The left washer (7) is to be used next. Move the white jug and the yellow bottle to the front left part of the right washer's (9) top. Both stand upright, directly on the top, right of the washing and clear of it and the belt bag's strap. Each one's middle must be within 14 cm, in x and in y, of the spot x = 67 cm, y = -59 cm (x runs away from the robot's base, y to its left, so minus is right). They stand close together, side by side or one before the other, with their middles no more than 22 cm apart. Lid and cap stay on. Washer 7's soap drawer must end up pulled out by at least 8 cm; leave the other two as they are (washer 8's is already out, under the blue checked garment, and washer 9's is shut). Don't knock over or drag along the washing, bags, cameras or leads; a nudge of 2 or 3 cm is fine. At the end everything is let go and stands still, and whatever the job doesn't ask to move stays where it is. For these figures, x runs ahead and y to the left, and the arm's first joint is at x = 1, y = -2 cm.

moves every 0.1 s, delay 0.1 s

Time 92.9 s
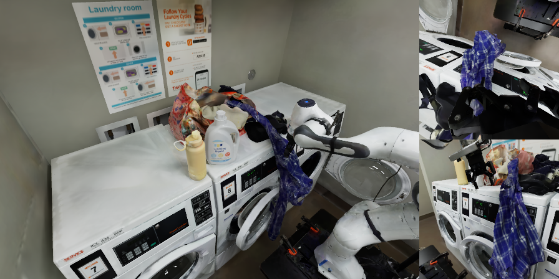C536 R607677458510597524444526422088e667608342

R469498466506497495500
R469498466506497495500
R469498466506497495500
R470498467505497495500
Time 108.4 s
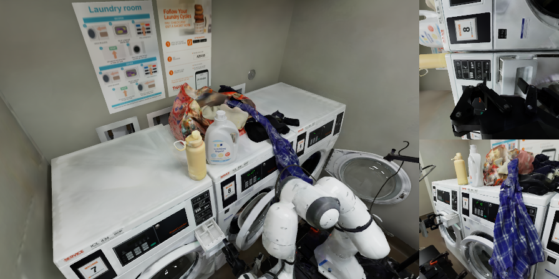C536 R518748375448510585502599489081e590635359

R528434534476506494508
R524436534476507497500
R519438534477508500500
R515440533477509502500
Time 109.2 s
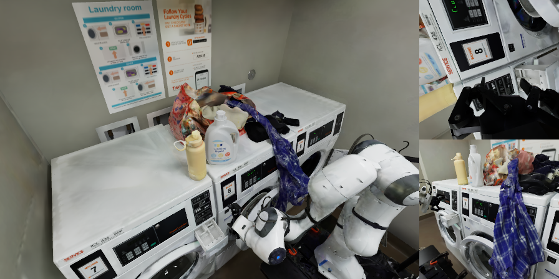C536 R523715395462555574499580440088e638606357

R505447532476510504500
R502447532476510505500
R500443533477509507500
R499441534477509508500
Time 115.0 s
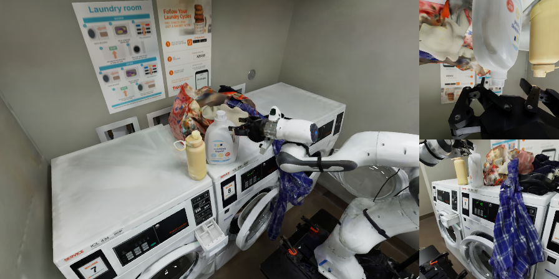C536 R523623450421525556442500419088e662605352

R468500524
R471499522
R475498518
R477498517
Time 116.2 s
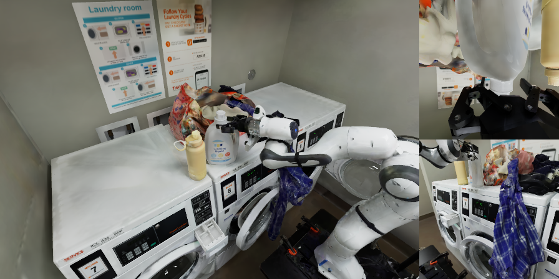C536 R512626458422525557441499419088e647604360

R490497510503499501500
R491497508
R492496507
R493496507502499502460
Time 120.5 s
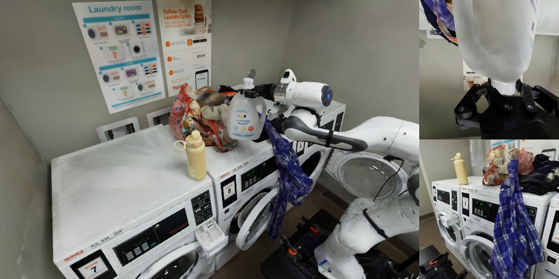C536 R543587469436523573424499434060e665606350

R535484505502507499490
R539483508501508499490
R531486506501507499490
R532486508501507499490
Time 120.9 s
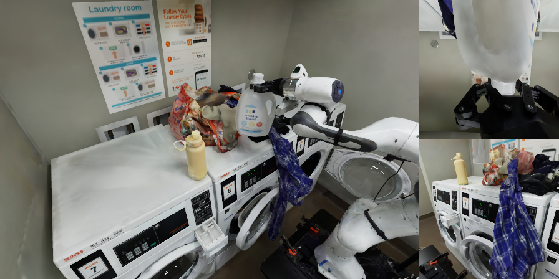C536 R554582471442523578419499441060e667607346

R533486511501508500490
R537485514501509499490
R528487512502506499490
R529487514502507499490
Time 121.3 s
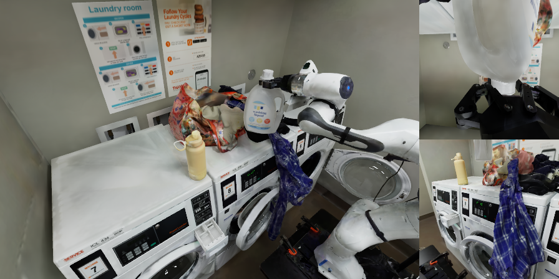C536 R565580475449523583415499448060e669608343

R531486516502507499490
R536486520501509499490
R526487516502507499490
R527486518502507499490
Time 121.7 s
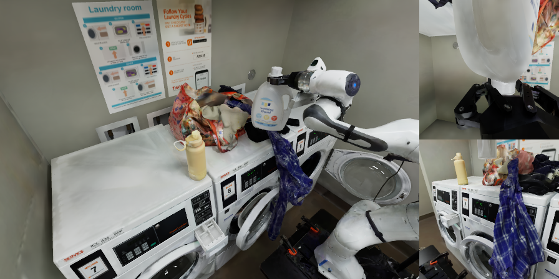C536 R575578480456523587411499455060e669608341

R528487521502507499490
R533487525501509499490
R536488529501510499490
R536489531501510499490
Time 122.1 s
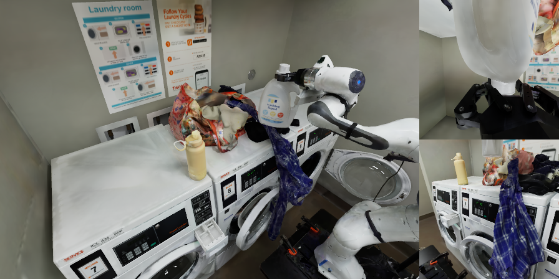C536 R586576485464523590407499463060e668608340

R534490533502510499490
R532491536502510499490
R531492538502510498490
R529493539502509499490
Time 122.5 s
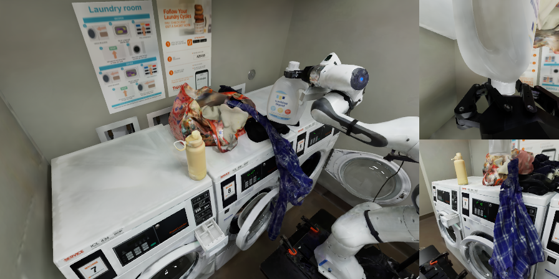C536 R599576493474523594404499474060e665608340

R529493540502509499490
R529493541502509499490
R529492541502509499490
R529492542502508499490
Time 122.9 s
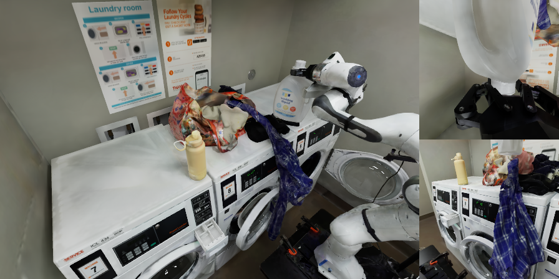C536 R610577502484524596401499484060e662607343

R529493543502508498490
R528493543503508498490
R528494544503507498490
R527495544503507499490
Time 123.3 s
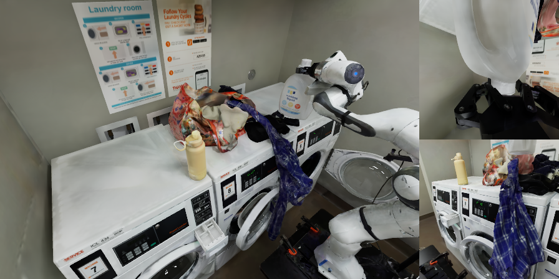C536 R621578512494525597400499494060e659605348

R527495544503506499490
R527496545503505499490
R526497546504505498490
R526498546504504498490
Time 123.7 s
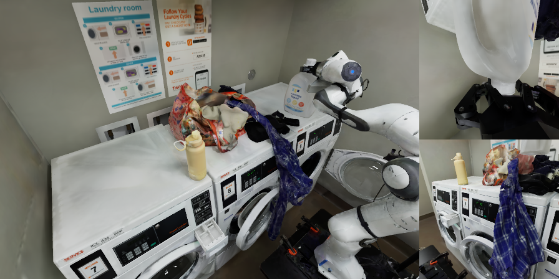C536 R632580522502526597400499502060e656604355

R525499547504504498490
R525500548503503498490
R525500547503503498490
R524501548504503498490
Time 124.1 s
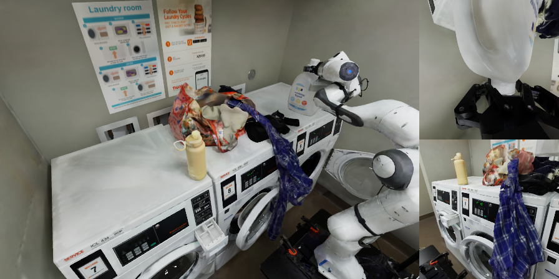C536 R642583532508526596400499508060e655604363

R524501548504502498490
R523502548504502498490
R523504549503501498490
R523505549503500498490
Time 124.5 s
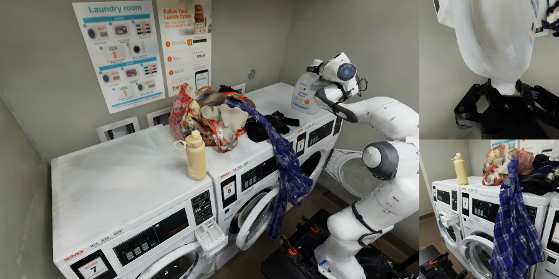C536 R652587543513525596401499513060e654605373

R522505549503500497490
R522505549503499496490
R522505549504499496490
R522506549504499496490
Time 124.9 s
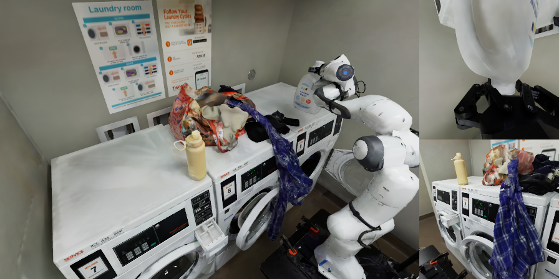C536 R660592553515526596401498515060e653607383

R523506549504499496490
R524507550503499495490
R524506550503499495490
R524506550504499495490
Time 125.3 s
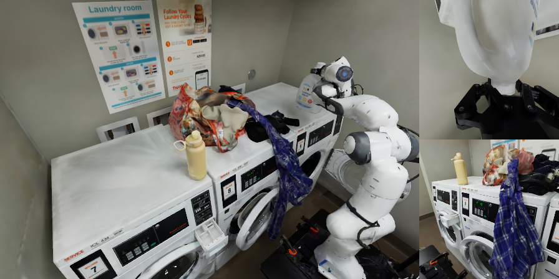C536 R669597564516526595402499517060e653611394

R523507550504499496490
R523507550504499496490
R524508550504500496490
R525508550504500496490
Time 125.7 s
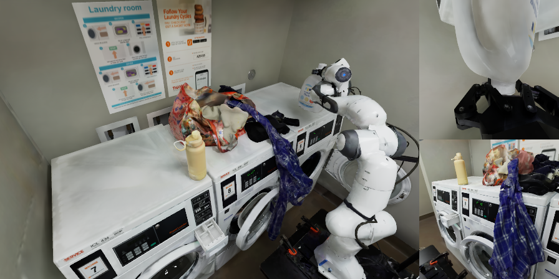C536 R677601575519525595402500519060e655618406

R525509549503500496490
R522516547503499497490
R518523544503499497490
R515527540503498497490
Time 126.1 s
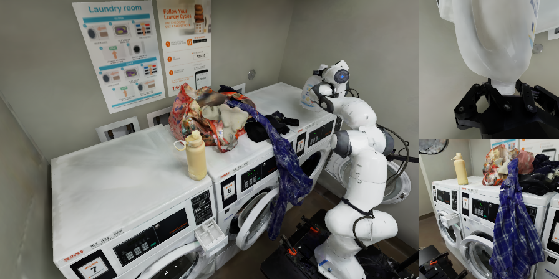C536 R685607586521524595402501521060e658627417

R509530533502498497490
R504527526503497497490
R500522520503497497490
R497517514503497497490
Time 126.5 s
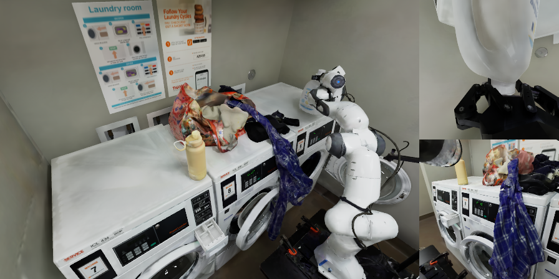C536 R688617593521525595402501522060e659634424

R497513511503497498490
R497510508503498498490
R497509506503498498490
R497509505503498498490
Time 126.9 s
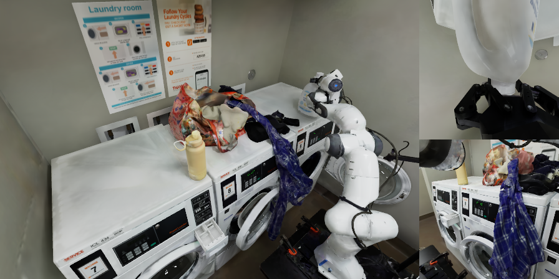C536 R688622595521524595402501521060e660636426

R498510504503498498490
R498508503502498498490
R498508502502498498490
R498508502502499498490
